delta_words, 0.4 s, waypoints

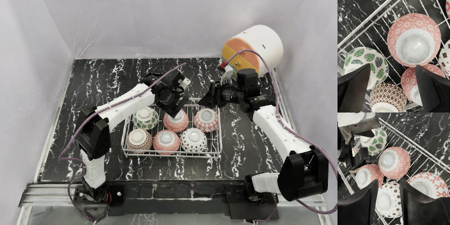R 128 740 511, -76 43 49, 66 47 59, 35. L -18 816 521, 20 89 41, 77 11 -63, 71. Camera 960, -1 85 52, 100 2 0

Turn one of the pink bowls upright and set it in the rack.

R left 8 up 70 near 5 tipaway 5 cw 8 tipleft 19 close 1 L right 31 down 5 away 2 tipnear 1 cw 4 tipright 8 close 1
